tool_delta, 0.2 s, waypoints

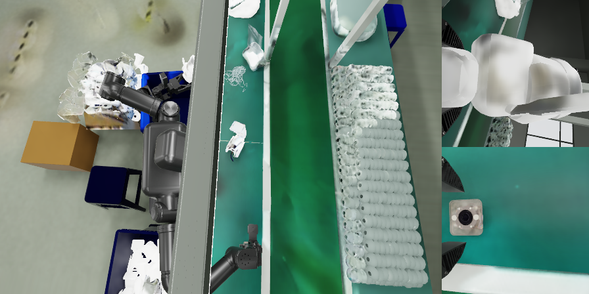R 155 1337 -178, 0 100 -1, 100 0 -3, 61. L -167 1199 786, 86 4 50, 50 -11 -86, 62. Camera 1792, 0 96 28, 100 0 0

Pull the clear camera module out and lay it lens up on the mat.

R500500500500500500501 L362443488519475497459
